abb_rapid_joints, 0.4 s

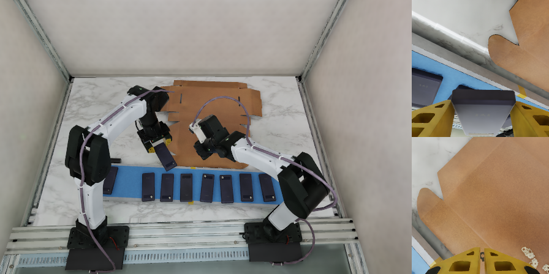R joints 40 90 57 -22 -1 -2, 309 -50 104, 43 38 -82, 66 -75 0, 3. L joints -27 116 100 -80 13 -57, 299 102 112, -21 -15 -97, 50 -86 2, 45. Camera -157 -26 977, 50 -5 -87, -3 -100 4
T_ROB_R: MoveAbsJ [40.2,90.4,57.2,-21.8,-1.2,-2.4], vmax, fine, tool0;
T_ROB_R: g_MoveTo 3.0;
T_ROB_L: MoveAbsJ [-27.0,116.0,99.6,-80.4,13.0,-57.1], vmax, fine, tool0;
T_ROB_L: g_MoveTo 45.4;

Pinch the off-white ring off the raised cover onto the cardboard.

T_ROB_R: MoveAbsJ [21.8,90.9,52.8,-17.4,-13.5,-19.5], vmax, fine, tool0;
T_ROB_R: g_MoveTo 0.0;
T_ROB_L: MoveAbsJ [-17.7,103.8,77.1,-80.3,5.6,-20.8], vmax, fine, tool0;
T_ROB_L: g_MoveTo 0.0;
